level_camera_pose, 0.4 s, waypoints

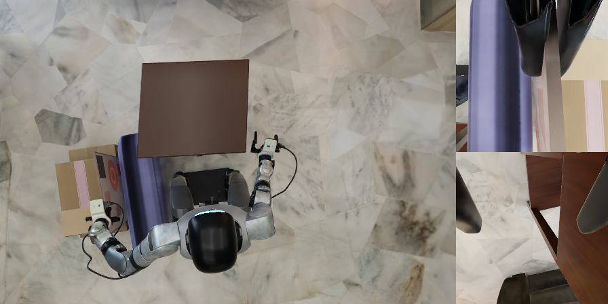R 237 1352 165, 9 44 89, -99 -5 13, 78. L -399 1327 -131, -12 90 42, -98 -4 -19, 7. Camera 2010, 6 100 7, 100 -6 0
R559838291509544589401495513078 L400832217488590542402496481007

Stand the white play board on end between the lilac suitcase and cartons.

L400835218488590543401495484000
